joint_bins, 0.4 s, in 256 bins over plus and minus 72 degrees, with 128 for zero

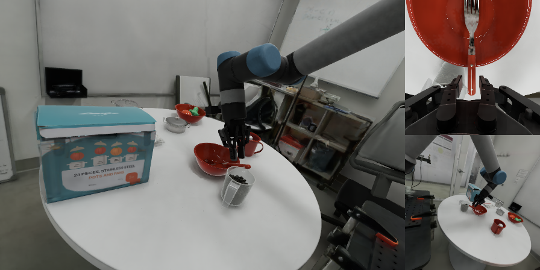R joints -196 -53 93 -101 -96 -10, 533 -37 106, -49 4 -87, -7 -100 0, 29. Camera 270 497 402, 56 -72 -42, -69 -68 25

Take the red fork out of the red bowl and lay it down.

127 128 132 122 128 127 89
